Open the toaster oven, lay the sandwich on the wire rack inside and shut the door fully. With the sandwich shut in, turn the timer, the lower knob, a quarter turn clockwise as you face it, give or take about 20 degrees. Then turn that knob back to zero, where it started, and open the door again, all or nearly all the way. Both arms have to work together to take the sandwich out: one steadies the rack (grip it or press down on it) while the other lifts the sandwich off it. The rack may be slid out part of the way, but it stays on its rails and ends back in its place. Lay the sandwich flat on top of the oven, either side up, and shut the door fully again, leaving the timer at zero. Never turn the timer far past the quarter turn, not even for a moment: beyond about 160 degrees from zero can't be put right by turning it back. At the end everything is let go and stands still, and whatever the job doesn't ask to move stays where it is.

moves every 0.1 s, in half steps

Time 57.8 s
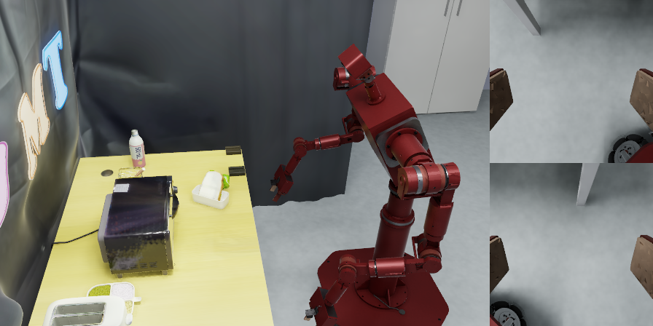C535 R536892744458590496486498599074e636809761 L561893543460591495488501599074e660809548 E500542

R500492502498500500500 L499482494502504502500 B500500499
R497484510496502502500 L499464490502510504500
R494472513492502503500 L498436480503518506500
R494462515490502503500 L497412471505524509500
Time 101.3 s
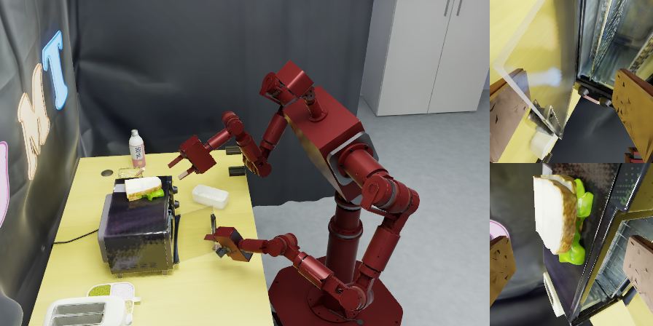C535 R434773630419547465543588519065e519802678 L467811575423539550453412496051e581797498 E500542

R535494516 L455408495499500515500e461488506
R517498506 L442416495499500515500e451484509
Re493504512 L431424495499500513500
Re491504513 L419436493500500511500
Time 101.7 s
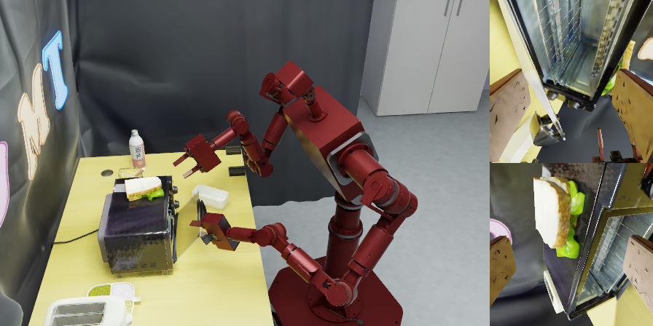C535 R437773632419547465543588518065e520803680 L454794574419532550462408497051e570792498 E500542

L414448490500500511500
L421464493500500506500
L427476494
L446486494
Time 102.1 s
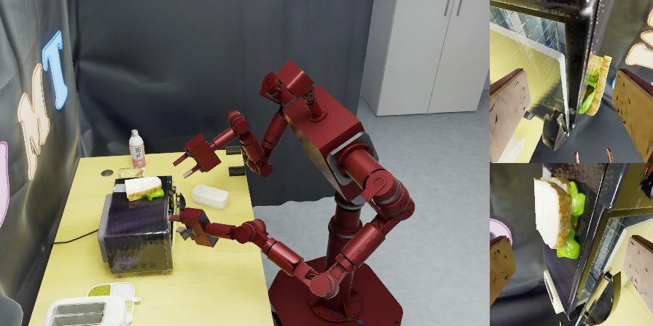C535 R437773632419547465543589518065e520803680 L439787572418529549465406496051e558784499 E500542

L465492497e474484511
L483496500e489496511
L496498500
L512494496
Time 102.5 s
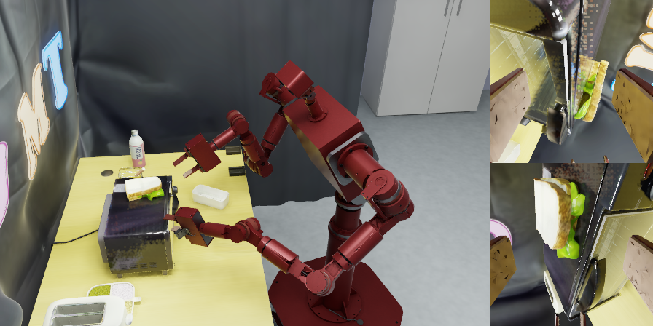C535 R437773632419547465543589518065e520803680 L435785572418528550466406497051e555782500 E500542

L526490495
L546484492
L562480483499500497500
L570478480500500496509
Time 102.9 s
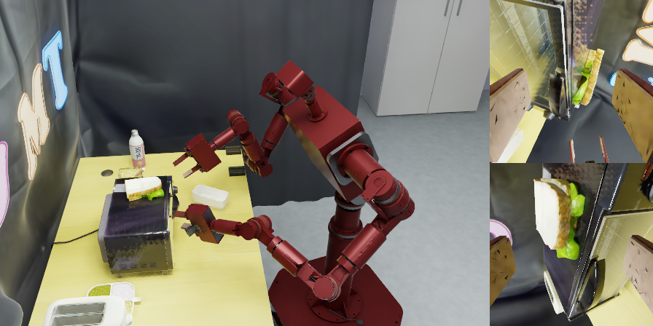C535 R437773632419547465543589518065e520803680 L445781570419529550465406497054e561784496 E500542

L572476478499498497509
Re496504509 L569478481501500498500
Re496504509 L567480483
L550484487e530512490
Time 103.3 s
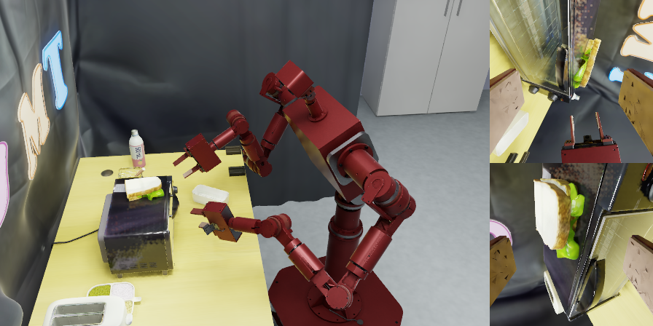C535 R437773632419547465543588518065e519803681 L460776566419530551464407497060e569786490 E500542

L534490489499498497500e520512499
L517496496
hold
hold
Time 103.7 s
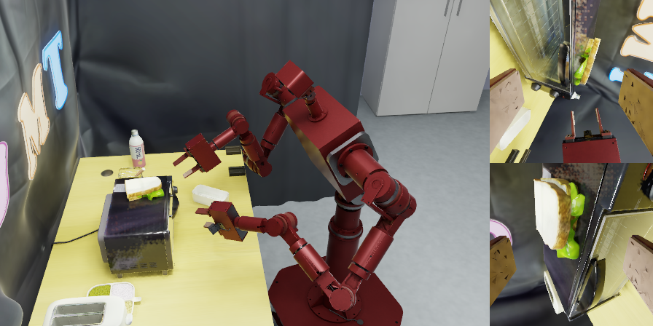C535 R437773632419547465543589518065e519803681 L463775565419531550463407497060e571788490 E500542

hold
hold
hold
hold
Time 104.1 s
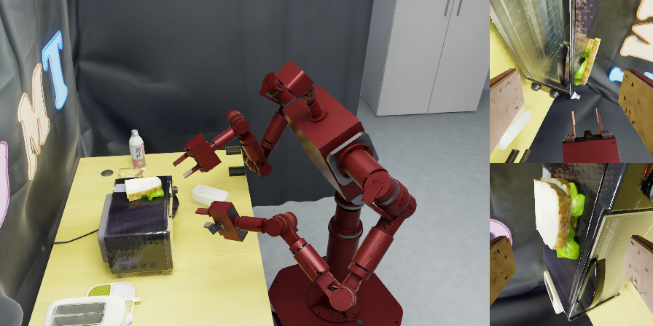C535 R437773632419547465543588518065e519803681 L463775565419531550463407497060e571788490 E500542

hold
hold
hold
hold
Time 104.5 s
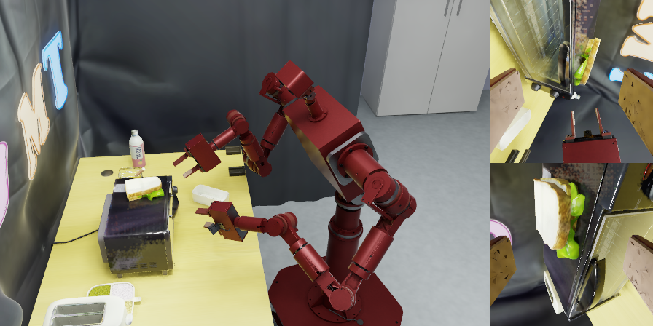C535 R437773632419547465543588518065e519803681 L463775565419531550463407497060e571788490 E500542

hold
hold
hold
hold
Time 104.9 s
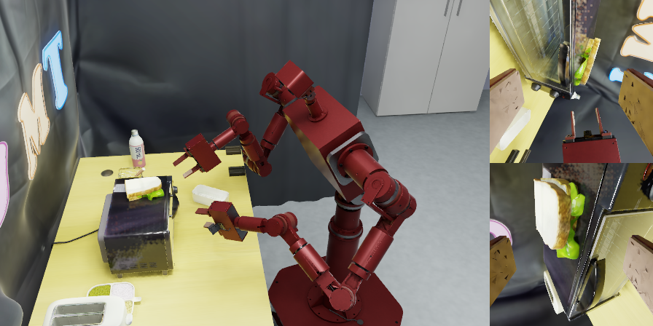C535 R437773632419547465543588518065e519803681 L463775565419531550463407497060e571788490 E500542

done
